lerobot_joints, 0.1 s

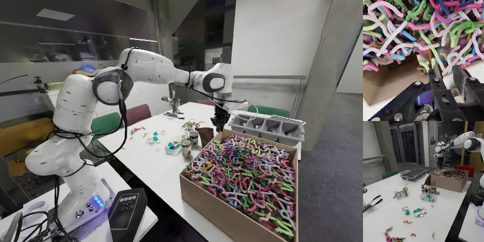R joints -43 33 17 -75 -10 106 -97, 610 -368 283, -3 -1 -100, -95 32 3, 22. Camera 6 -647 641, 66 63 -41, 66 -74 -7
{"j1.pos": -42.9, "j2.pos": 33.3, "j3.pos": 16.7, "j4.pos": -75.5, "j5.pos": -10.3, "j6.pos": 106.3, "j7.pos": -96.5, "grip.pos": 25}

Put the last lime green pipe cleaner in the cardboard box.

{"j1.pos": -35.6, "j2.pos": 15.1, "j3.pos": 14.5, "j4.pos": -99.9, "j5.pos": -7.6, "j6.pos": 113.9, "j7.pos": -92.8, "grip.pos": 24}
